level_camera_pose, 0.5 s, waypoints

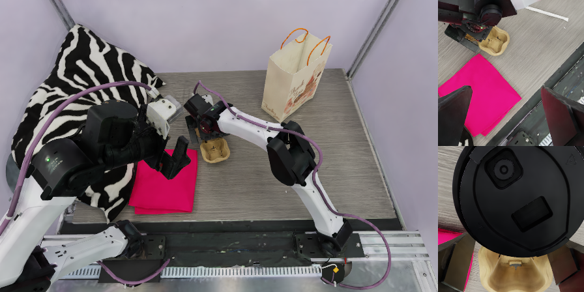R -60 801 500, -14 87 48, 96 0 28, 86. L -118 513 290, 58 58 57, 71 -1 -71, 87. Camera 856, -2 87 50, 100 3 0
R485700375486587548596500528086 L471628323558558557571499429087

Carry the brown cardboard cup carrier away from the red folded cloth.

R486703376486587548596499528087
